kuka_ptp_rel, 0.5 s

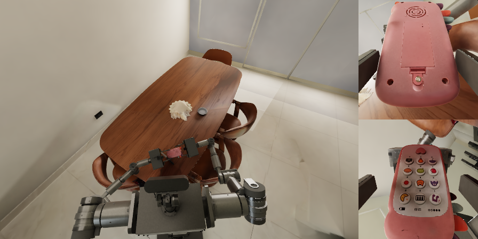R joints 134 -89 -93 -39 92 103 52, 452 -44 175, -25 97 0, -84 -21 -51, 79. L joints -94 -73 135 -96 70 -30 -54, 430 26 174, 26 -97 0, -84 -23 -50, 66. Camera -106 -49 1295, 62 -2 -78, -6 -100 -3

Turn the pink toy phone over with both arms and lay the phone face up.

R: PTP_REL {A1 -0.93, A2 -2.74, A3 -0.79, A4 -0.66, A5 -0.79, A6 -2.76, A7 0.03}
R: GRIP(79.4)
L: GRIP(59.1)
